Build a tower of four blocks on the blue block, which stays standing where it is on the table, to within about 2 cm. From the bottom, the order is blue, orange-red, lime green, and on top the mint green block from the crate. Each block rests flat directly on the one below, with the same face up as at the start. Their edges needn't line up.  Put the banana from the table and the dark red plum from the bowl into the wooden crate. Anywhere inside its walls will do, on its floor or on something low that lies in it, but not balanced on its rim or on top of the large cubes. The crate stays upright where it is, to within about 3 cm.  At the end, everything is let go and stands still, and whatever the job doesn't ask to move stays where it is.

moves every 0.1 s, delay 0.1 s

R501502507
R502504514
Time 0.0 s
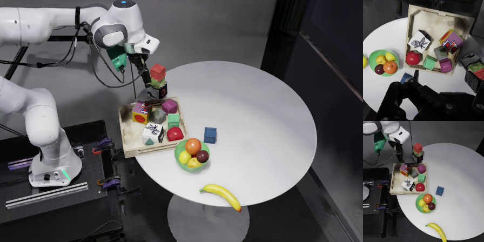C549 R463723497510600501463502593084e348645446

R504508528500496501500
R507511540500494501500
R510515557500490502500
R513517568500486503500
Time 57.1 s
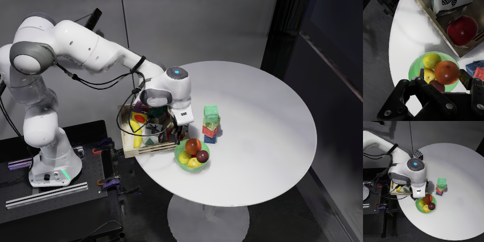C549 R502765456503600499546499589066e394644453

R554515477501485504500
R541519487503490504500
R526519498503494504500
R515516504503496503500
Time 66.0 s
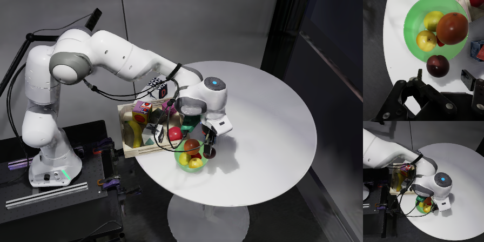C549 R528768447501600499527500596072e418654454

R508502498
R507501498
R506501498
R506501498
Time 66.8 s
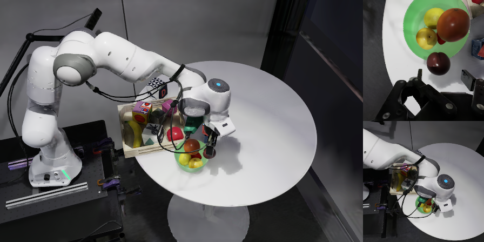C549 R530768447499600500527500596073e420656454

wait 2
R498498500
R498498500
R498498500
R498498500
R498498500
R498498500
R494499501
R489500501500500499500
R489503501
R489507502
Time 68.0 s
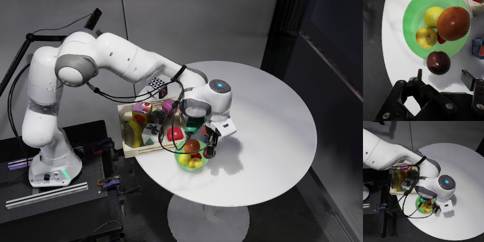C549 R530769447499600500527500596073e421657454

R491512502
R493517502
R496520502
R498523502
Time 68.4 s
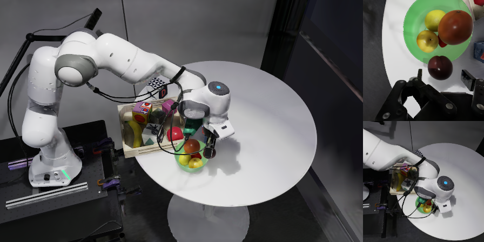C549 R528772447498600500528500596073e421657454

R499522502
R501520502
R502516503
R502511503
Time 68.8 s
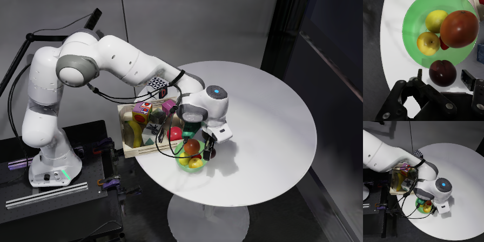C549 R527776446498600500528500596073e422657454

R502508503
R502507503
R502507503
R502507503
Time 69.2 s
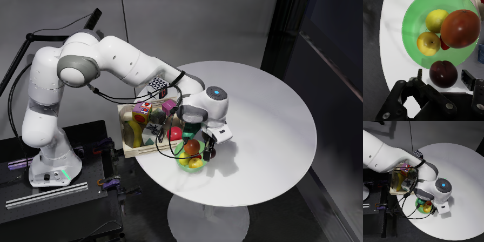C549 R528777446498600500528500596073e422658455

R501507503
R500505503
R500503503
hold
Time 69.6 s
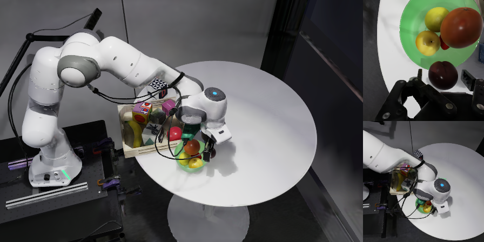C549 R528778447500600500527500596073e422658455

hold
hold
hold
R502499499500500500495
R504500499500500500495
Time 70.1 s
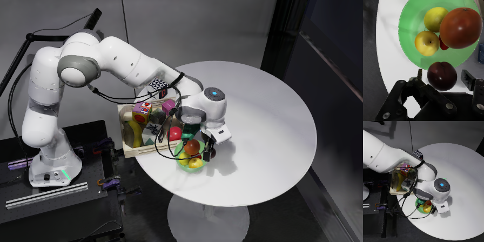C549 R528779447500600500527500596073e422658455

R504500499500500500489
R504500499500500500493
R504500499500500500494
R504500499
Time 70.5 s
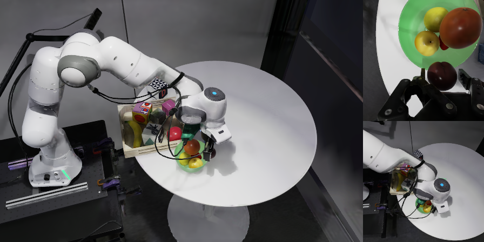C549 R528779447500600500527500596062e422658455

R504500499
R504500499
R504500499
R503500499
hold
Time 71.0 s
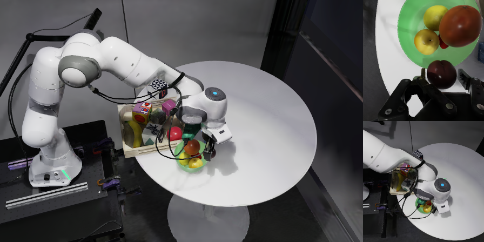C549 R529779447500600500527500596061e423658455

hold
R498499499500500501460
R498499499500500501460
R498499499500500501460
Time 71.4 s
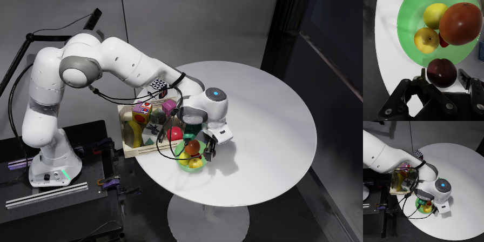C549 R529779447501600500527500596057e423659455

R497499500500500501460
R497499500500500501460
R498499500500500501460
hold
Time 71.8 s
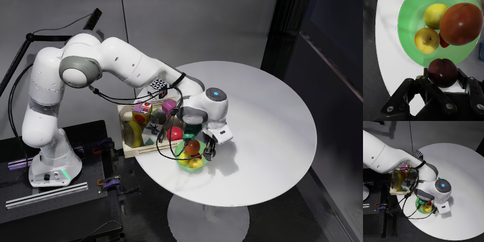C549 R529779447500600500527500596053e423659455

hold
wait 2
R500494500
R499488500
R499478500
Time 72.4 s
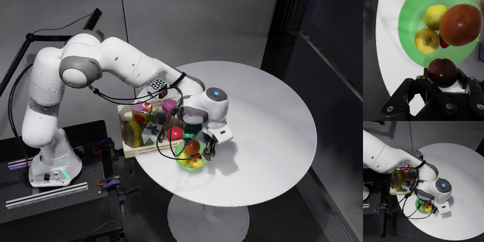C549 R529778447499600500527500596053e423658455

R498469500
R496458502
R493450503
R487442509499501499490
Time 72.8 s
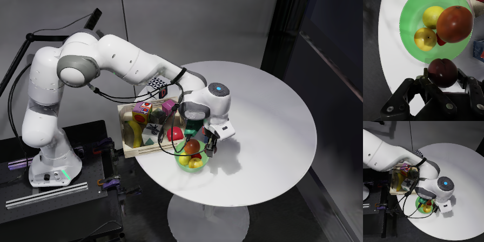C549 R530771448499600501527499596053e421657455

R482438515499502499490
R470445532498503499490
R461454546498504499490
R451479558497505499490
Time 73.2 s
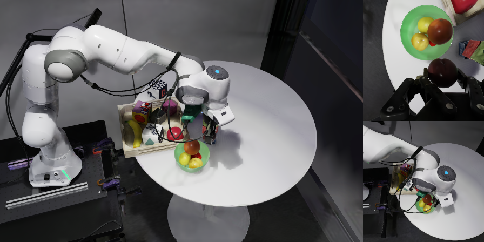C549 R527755454500600503528497596053e413652455

R444501562496505500490
R441522559496505500490
R444534555496505498490
R449542550496505497490
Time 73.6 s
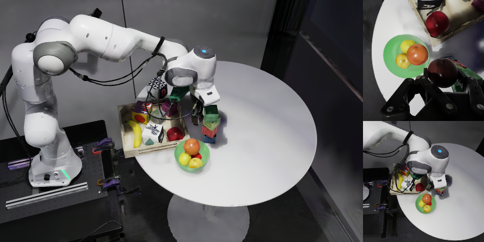C549 R514753474497600503532498595053e404648458

R452546547496505496490
R454549545497505496490
R457551544497505496490
R461551539497504496490
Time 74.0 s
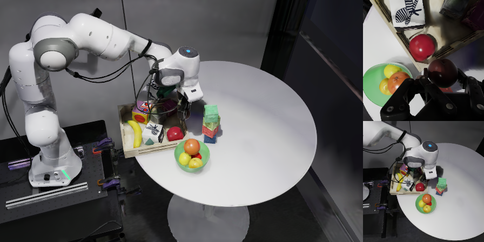C549 R502768491497600503536499593053e402647461

R467552535497504496490
R475551528497503496490
R480549523498503496490
R487544515498502497490
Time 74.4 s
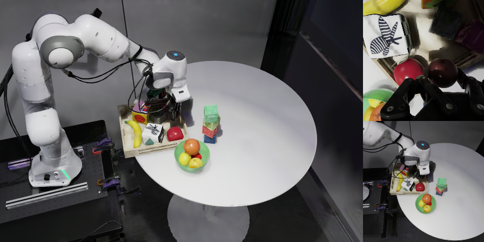C549 R492782503497600502539499592053e404648465

R491539510498501497490
R495532504498501497490
R498526502498501496490
R498520500498501496490
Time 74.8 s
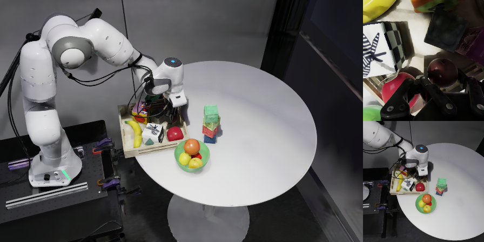C549 R489793506497600502540500592053e409652468

R498515500499500496490
R498509500499500496490
R498505500499500497490
R497503500499500497490
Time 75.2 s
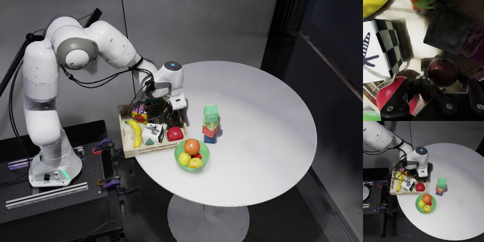C549 R489796506497600501540500592053e411653469

R497503500499500497490
R498503500499500497490
R497503500499500497490
R496502500
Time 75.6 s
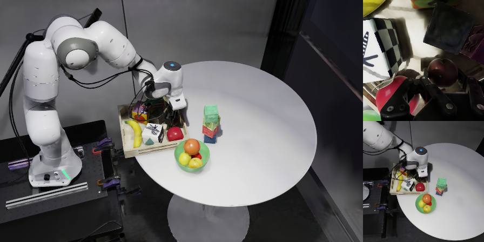C549 R490797506499600501540499592053e412653470

R497501500
hold
R500498499
R501497499
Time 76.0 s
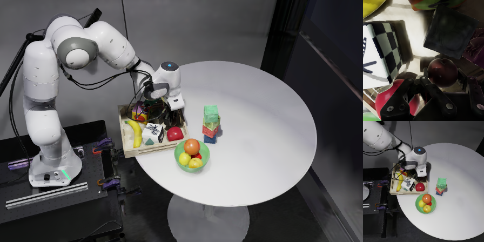C549 R488798507500600501540499592053e411653470

R501497499
R500497499
R500497499499500500514
R500497499499500500513
R500497499500500500513
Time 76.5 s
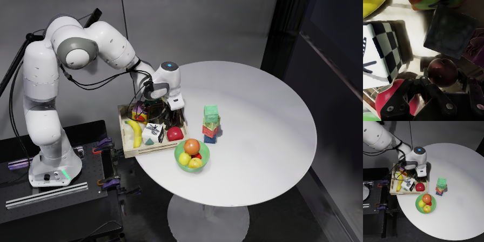C549 R489798506500600500540500592054e411653470

R500497499500500500510
R500498499
hold
hold
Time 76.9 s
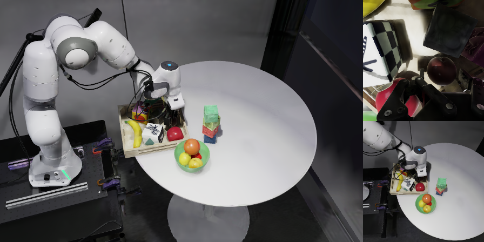C549 R489797507501600500540499592066e411653470

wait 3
R498500500
R498494500
R498488500
R499476500
R499467500
R499454500
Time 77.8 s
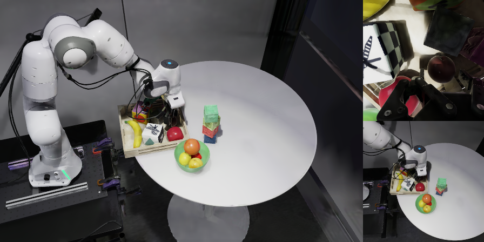C549 R489794506500600500540500592066e409652469

R499445500
R499439500501500500509
R500437501501500500509
R501444502501500500519
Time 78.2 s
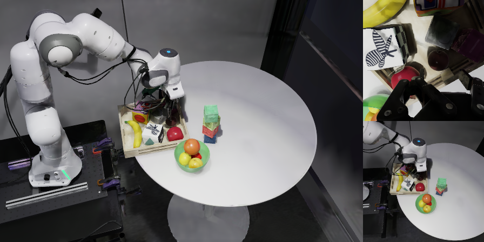C549 R488779506501600499540500592070e400647465

R502452503501500501511
R504466503501500501509
R505477504
R506489505
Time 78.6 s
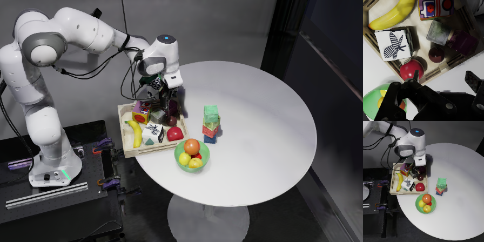C549 R487765505501600499540500592084e391644461

R506495505
R506498505
R506499505
R506499505
R506499505
R505499505
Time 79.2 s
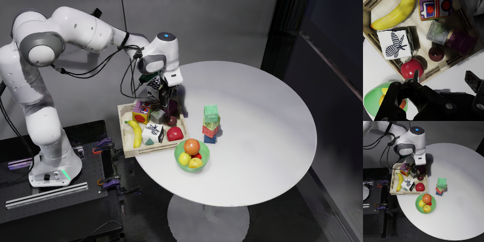C549 R487763505501600499540500592084e390643460

R505500504
R504502504
R503504503
R502505501
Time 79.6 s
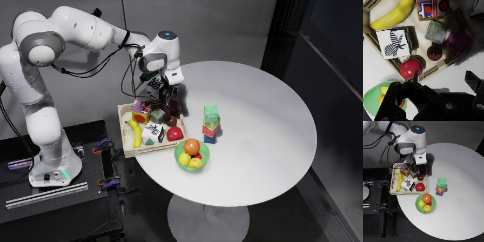C549 R488762506501600500540500592084e391643461

R502504500
R501502500
hold
hold
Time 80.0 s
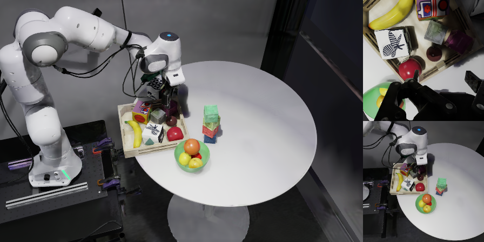C549 R488763506500600500540500592084e392644461

hold
hold
hold
hold
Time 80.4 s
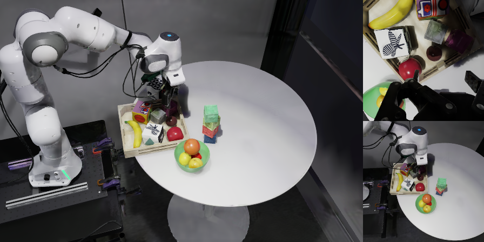C549 R489763506500600500540500592084e392644461

hold
hold
hold
hold
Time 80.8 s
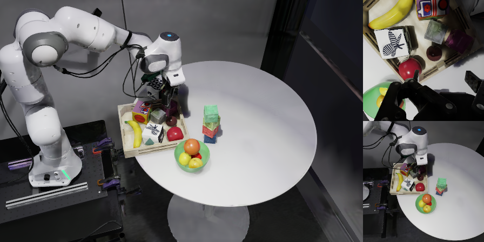C549 R489763506500600500540500592084e392644461

hold
hold
hold
hold
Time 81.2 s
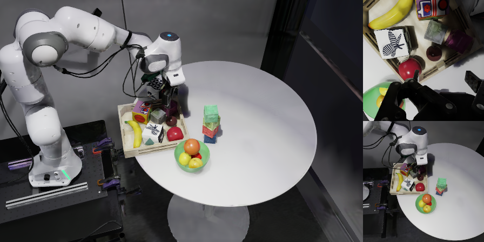C549 R489763506500600500540500592084e392644461

done
